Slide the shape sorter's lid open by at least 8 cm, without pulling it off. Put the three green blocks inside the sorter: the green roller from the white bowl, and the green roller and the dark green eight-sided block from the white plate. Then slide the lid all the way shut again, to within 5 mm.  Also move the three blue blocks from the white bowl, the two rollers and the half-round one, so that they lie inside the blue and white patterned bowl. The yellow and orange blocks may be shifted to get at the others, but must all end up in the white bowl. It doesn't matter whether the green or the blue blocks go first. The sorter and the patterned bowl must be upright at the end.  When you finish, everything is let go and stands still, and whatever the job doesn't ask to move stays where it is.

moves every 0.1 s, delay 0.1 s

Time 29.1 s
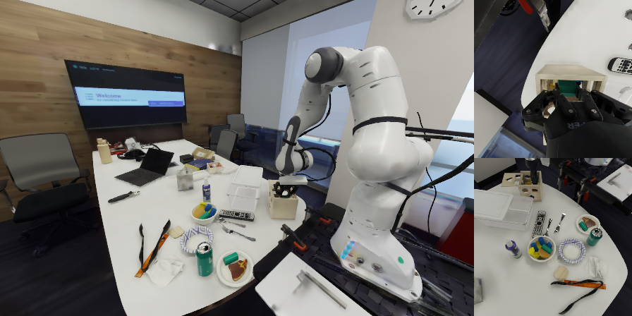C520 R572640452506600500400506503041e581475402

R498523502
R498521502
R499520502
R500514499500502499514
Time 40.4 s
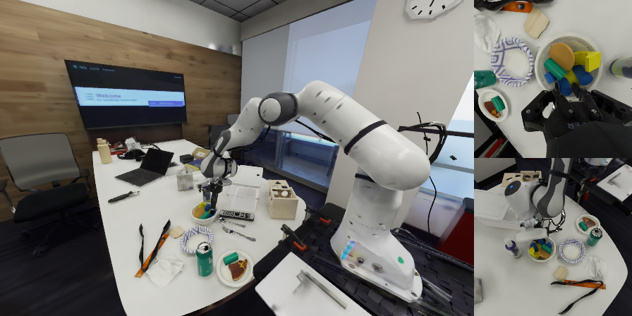C520 R467653442485597479496521598042e538509397

R500497500
R500498499
hold
hold
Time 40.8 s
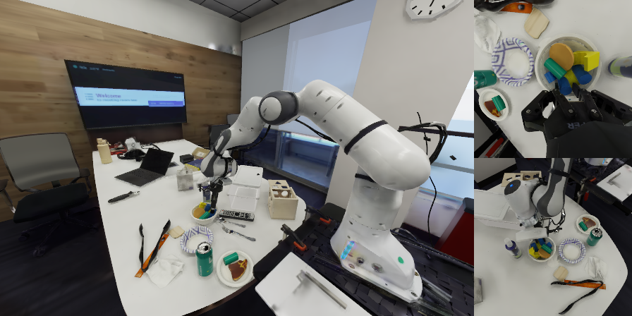C520 R467652442485597479496520598042e538508397

hold
hold
hold
R500501501499500500460
R500501501499500500460
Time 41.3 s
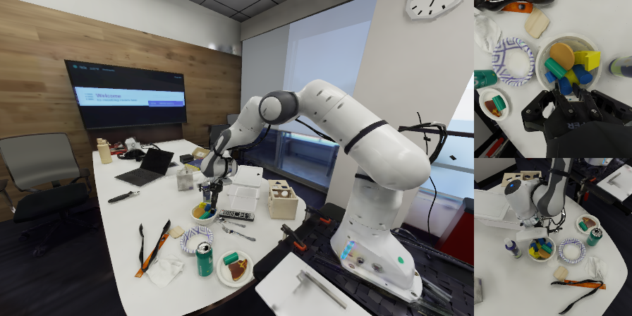C520 R468652442486597479496520598041e538508396

R500501501499500500460
R499501500499500500469
R499501500499500500470
R499501500499500500470
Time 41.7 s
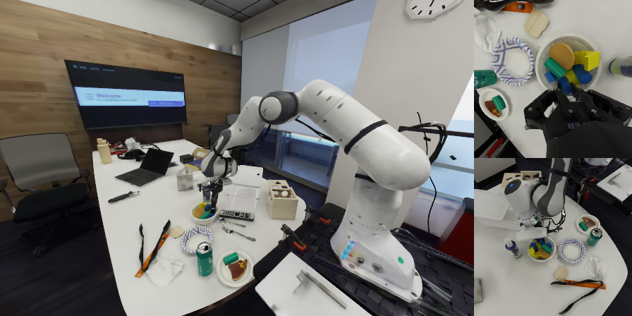C520 R468652442486597479496520598029e538507396

R499501500499500500470
R499501500
R499501500
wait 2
R505490501
R510479502
R511470504500499499490
R512463504
R511451501
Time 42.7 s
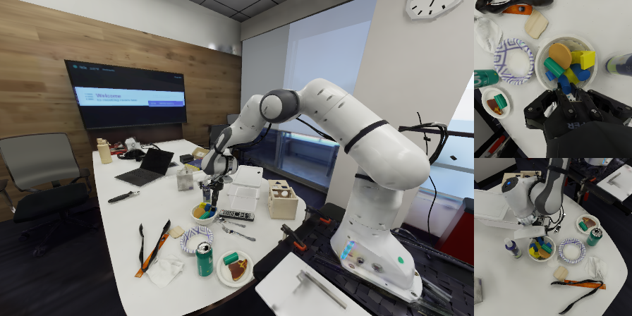C520 R468649443485597478497521598029e540505397

R511442498
R507442498
R504445499501499499490
R506462498
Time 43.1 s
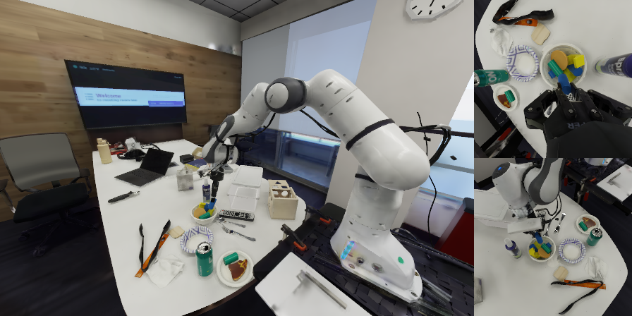C520 R468635445484596477496522597029e543498395

R508479496
R511493495502498498490
R511499495502498497490
R510500496502498497490
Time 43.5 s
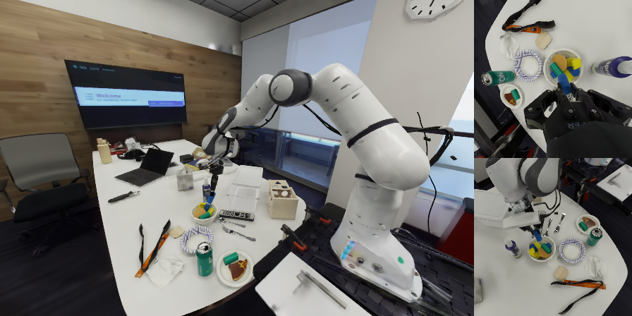C520 R468628445484596477496523597029e545493393

R507498498503499498490
R503496499
R501496500
R500497502
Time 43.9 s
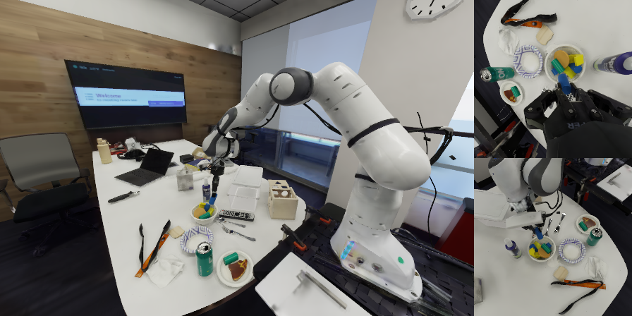C520 R469628444486596478495522597029e545492392

R499500502
R499502502
R499502502
R499502501
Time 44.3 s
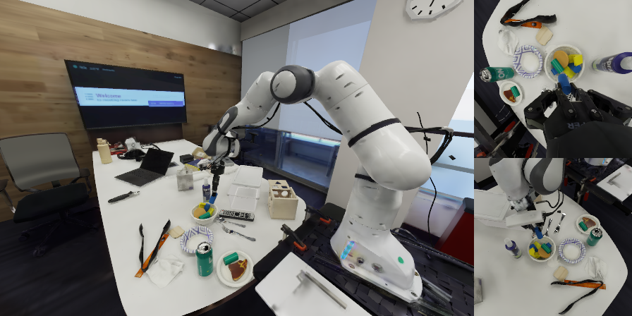C520 R470627444486597479496520598029e545491392

R499502501
R499502501
R499502501
R499502501
R499502501
R499502501
R498500487500498503490
R498498474501497506490
R495497462501496508490
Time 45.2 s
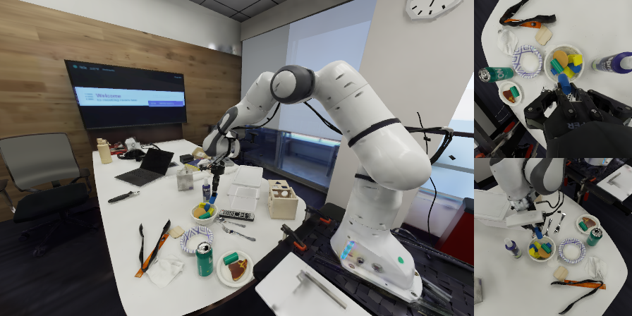C520 R469628443485597480495519598029e546490391

R493494453500495510490
R492490451500494511490
R493489452500494511490
R494489453500494510490
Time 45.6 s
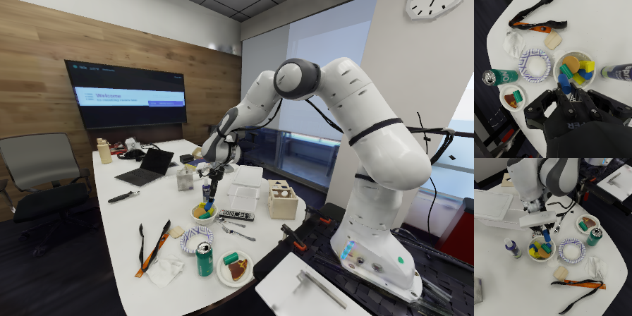C520 R466629432478596481490517598029e546488389

R495489454501494510490
R494490455501494510490
R494491456501495511490
R493494457500495510490
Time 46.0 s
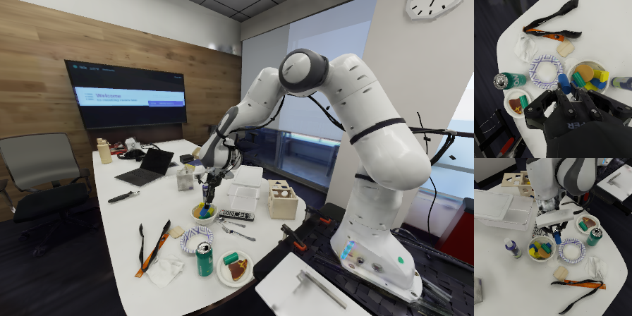C520 R462629419471594482484514598029e547485386

R492497459500495510490
R490499461501494510490
R488502462501494510490
R484510466500495510490
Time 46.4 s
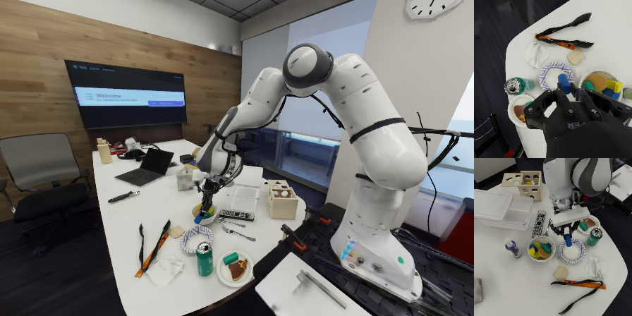C520 R459629406464591482478511597029e548484386

R481518471500496509490
R483529478499498507490
R486537484499499505490
R487540492498500504490
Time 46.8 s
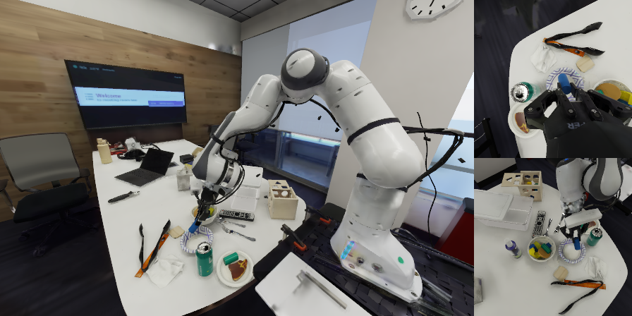C520 R456634396459589481473507596029e547489391

R487539498498500503490
R486532502498501503490
R486526503499501503490
R487520503499501504490
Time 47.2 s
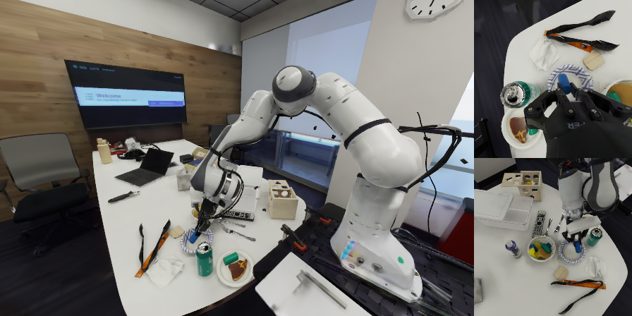C520 R456645394459589481472508596029e543498396

R488516502499501504490
R489514502499501503490
R490512503498501503490
R490509503499500503490
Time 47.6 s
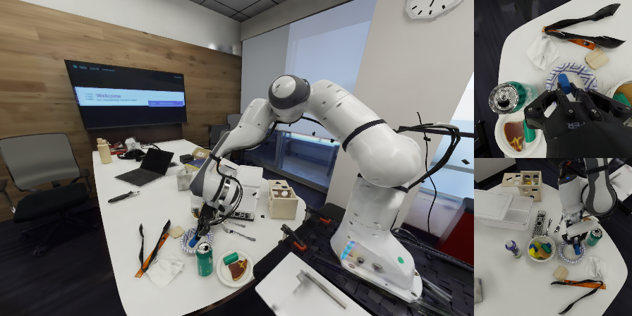C520 R456650394459589481473507596029e542504399

R492504502499500502514
R495500501499500502513
R497497500499500502513
R496497500499500502507
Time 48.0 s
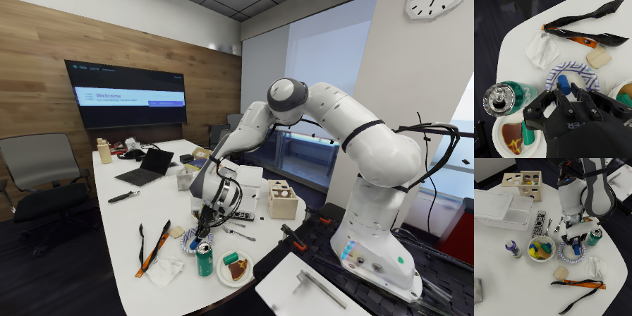C520 R456652394458589481473508596038e542506400

R497497500
R497498500
R497498500
R497498500
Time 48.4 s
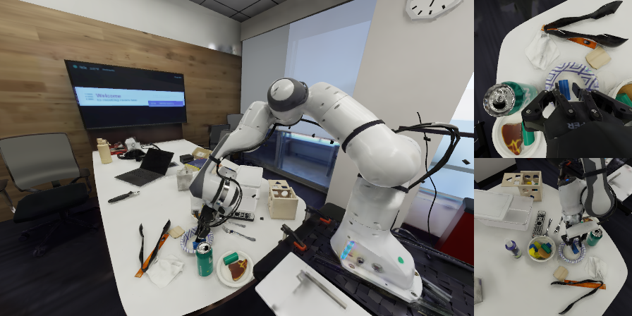C520 R456652394458589481473508596042e542506400

R497498500
R498499500
hold
hold
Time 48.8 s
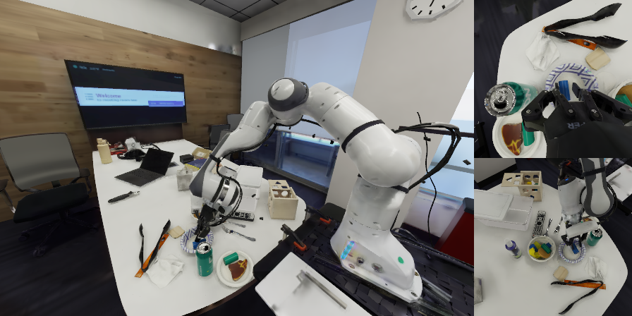C520 R455651394457588480472508596042e543506401

hold
hold
R498500500
R498500501
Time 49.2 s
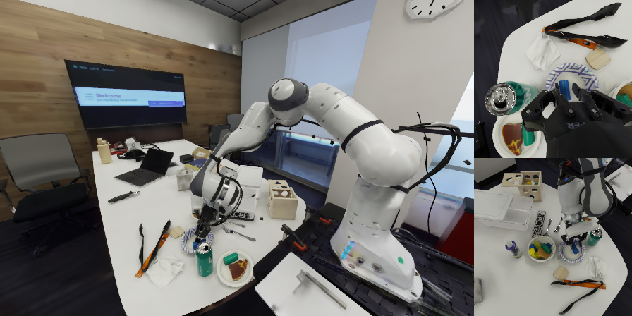C520 R455651394457588480472508596042e543506402

R498500501
hold
hold
hold
hold
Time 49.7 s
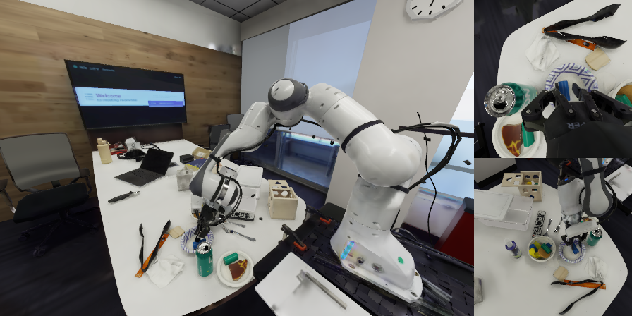C520 R455651394457588480473508596042e543506401

hold
R508488501499500499500
R516475501
R518458505
R519442507500499498500
R516444518500495498493e519439470
R514453529501492497493
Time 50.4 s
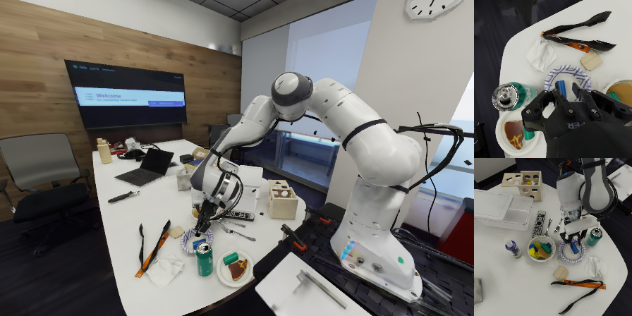C520 R455642397456588481472507596041e546499399

R517466538502489496494
R520477541503487495500
R522484541503486495500
R521487541502486495500
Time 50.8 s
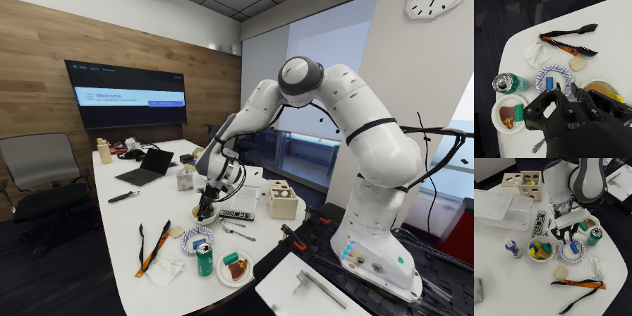C520 R457634409458589480462503593034e548490395

R520488541502487495500
R519488541502486495500
R518489541502486495500
R517491541502485495500
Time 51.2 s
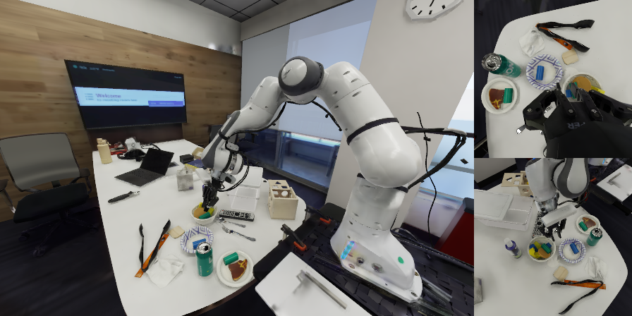C520 R461632423463590479451501587034e550489396

R517490541502485495500
R518491539502486495500
R516494528501490496500
R515498525501490496500
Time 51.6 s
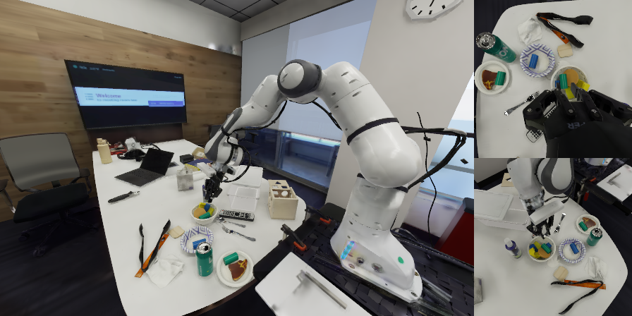C520 R463629435467592478441498581034e551489397

R514502522500491496500
R514504522500491495500
R513505519500493495500
R512509513499495496500
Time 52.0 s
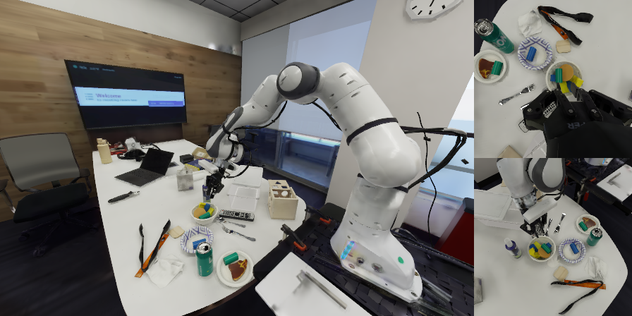C520 R465628442470593478435497576034e552491399

R511512506499497496500
R511514502499498496500
R511515501499498496500
R510514501499498496500
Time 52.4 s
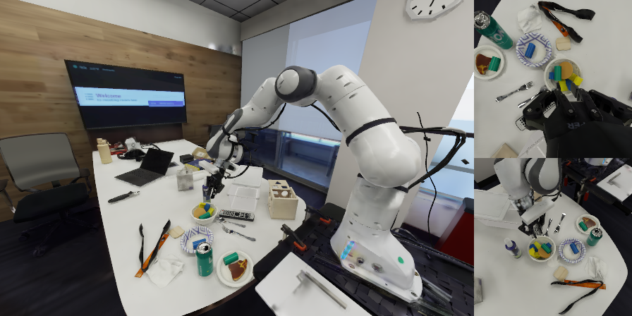C520 R465630443471593478433497575034e551493400

R510514502500499496500
R509512503500499497500
R509509503500499497500
R508506504
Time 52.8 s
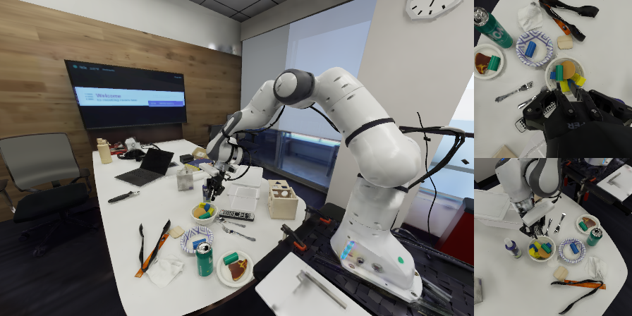C520 R465633443472593477433498574034e550494401

R508504504
R509503504
R509503504
R508503503
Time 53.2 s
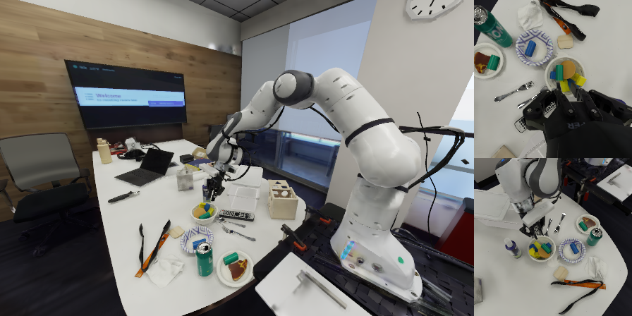C520 R465633443472593477433498574034e550495401

R507502502
R505501500
R503500499
R501499498
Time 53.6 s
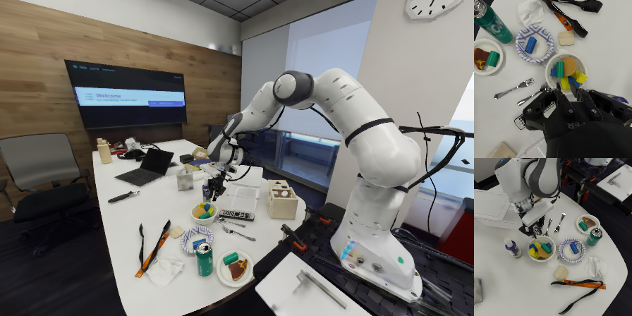C520 R467634444473594477432498573034e550495401

R501499497
R501499498
R500498498
R500498499
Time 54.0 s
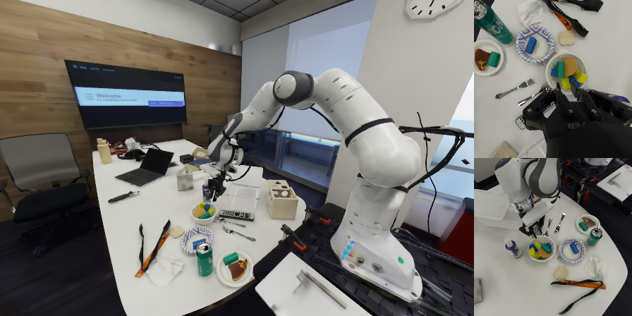C520 R467635444474594477433499574034e551495401

R500498499
R500498500
R500498500
R500498500
R494507501
R489516502500501499500
R487523500
R485529497
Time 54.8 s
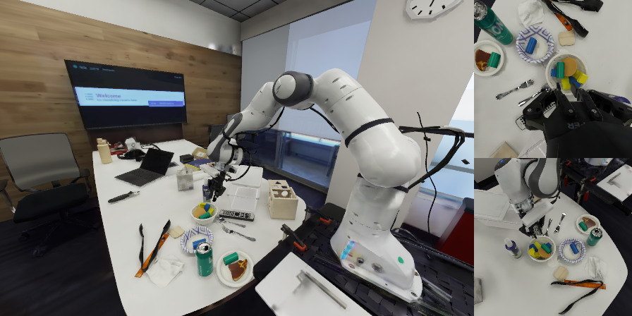C520 R467635444474594476433500574034e550496402

R485537495
R485541494
R485542496
R485540498
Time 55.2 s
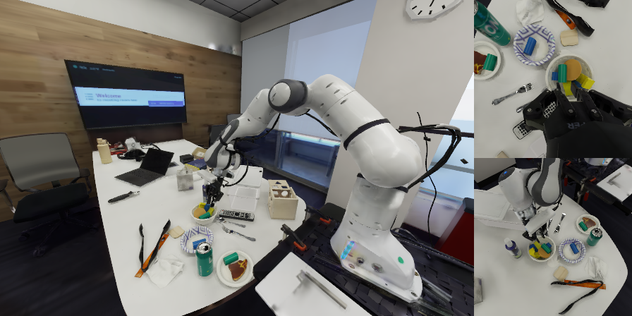C520 R464643441476594474433503574034e547502403

R487532501
R488527502
R489523502
R489521502
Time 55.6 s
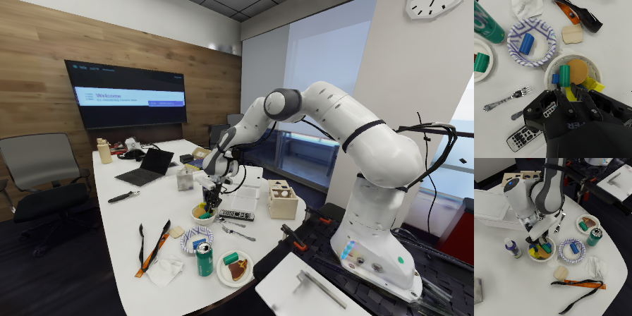C520 R462651439476594474432503574034e544508403

R490517502
R491516502
R492515501
R493514502
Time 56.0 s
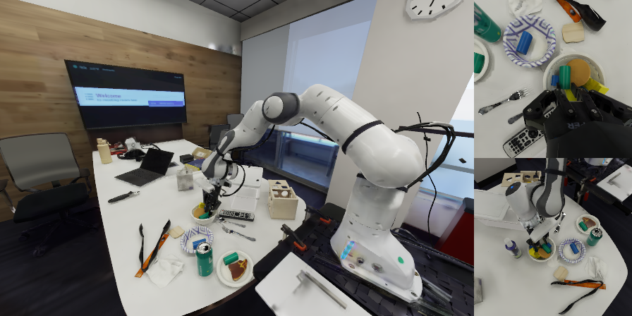C520 R461654439476594474432503574034e543511404

R495511500502501501500
R498508499
R498506499
R498506499
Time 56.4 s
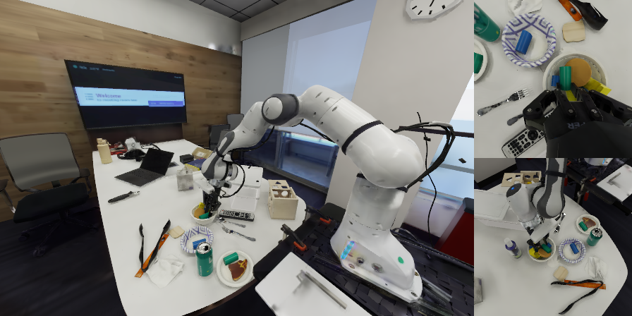C520 R462655438476594474432503574034e543512404

R498506499
R498506499
R498506499
R499506499
R499505498
R500503499
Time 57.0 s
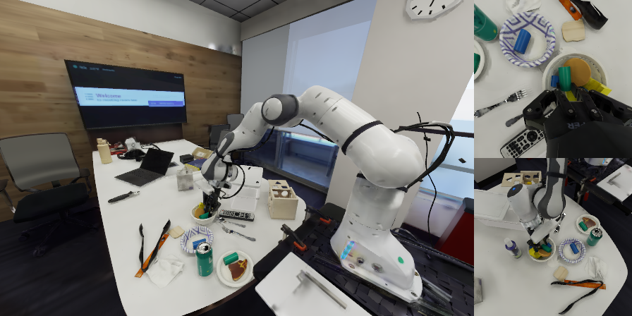C520 R461656438476594476433502574034e542512404

hold
hold
hold
R500499499499500500465
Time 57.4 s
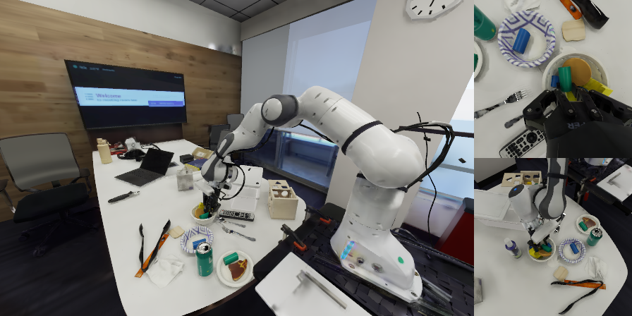C520 R461657438475594476433501574035e542512404

R500499499499500500465
R500499499499500500467
R500499499499500500472
R500499499499500500472
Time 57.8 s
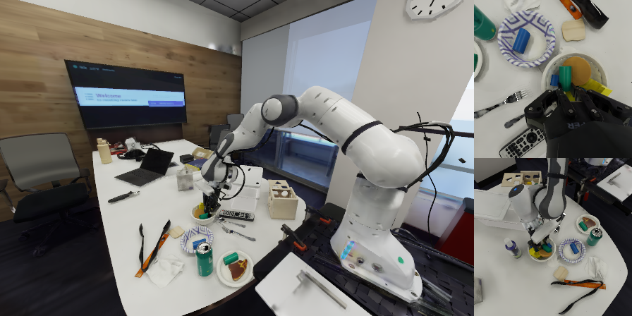C520 R461657438475594476433501574027e542512404

R500499499499500500472
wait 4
R506489498
R510479497498500499490
R512471498
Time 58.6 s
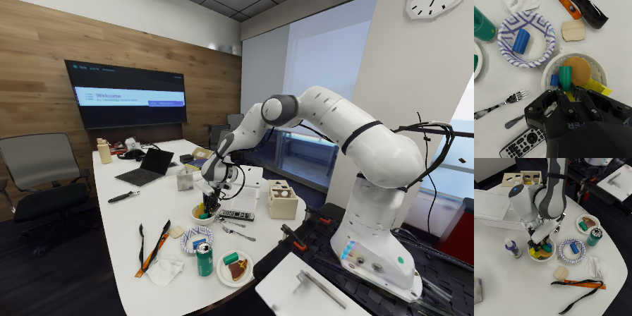C520 R461657438475594476433501574027e542512404

R512464500
R511455501
R510450500500499499490
R505450501
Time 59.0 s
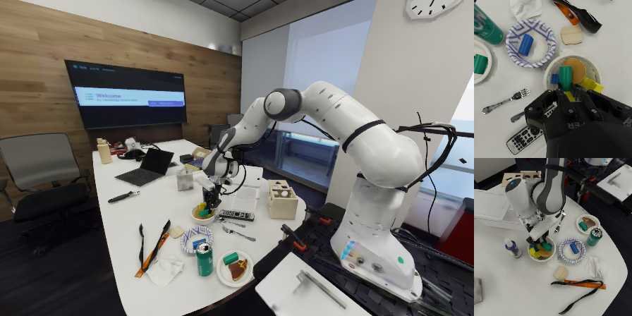C520 R462649439475594475433502574027e544507403

R502452502501500500490
R503465502
R506479501
R508489499
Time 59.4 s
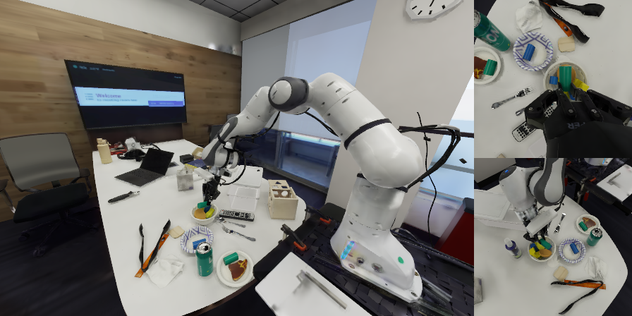C520 R460638440474593475433500574027e547499401

R509495499
R508495500
R507494501
R505493502
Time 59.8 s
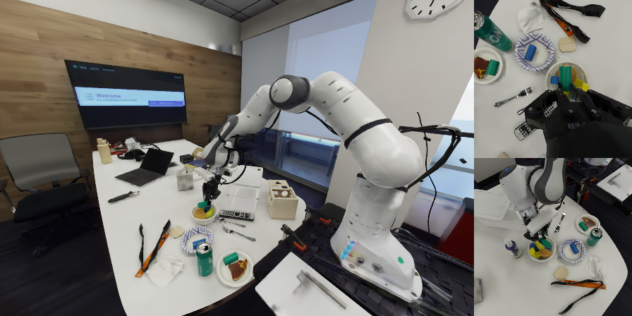C520 R461637439474593475433501574027e547498400

R504494501
R503496500
R502499499
hold
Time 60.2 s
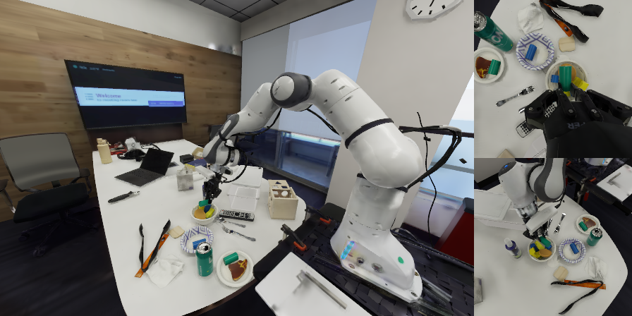C520 R462635439474594476433501574027e548497400

R500502500
R499502500
R499502501
R499502501
R499502501
